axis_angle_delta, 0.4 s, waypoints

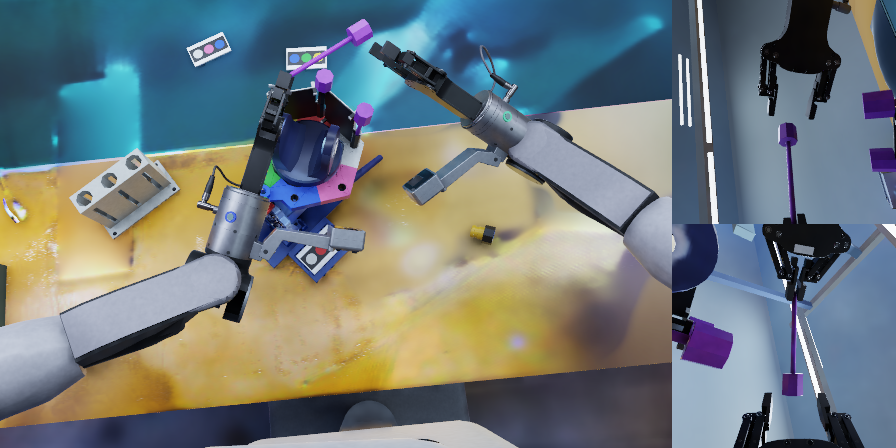R 509 -77 280, 43 77 47, -52 -21 83, 42. L 477 50 293, 88 -41 25, 34 14 -93, 5. Camera 151 -13 854, 25 3 -97, -9 -99 -6

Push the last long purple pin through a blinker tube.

right position: 1.9 2.9 1.8; rotation: 0.13 -0.32 0.94 1.8; gripper: 4.3
left position: 0.0 0.0 0.0; gripper: 0.0
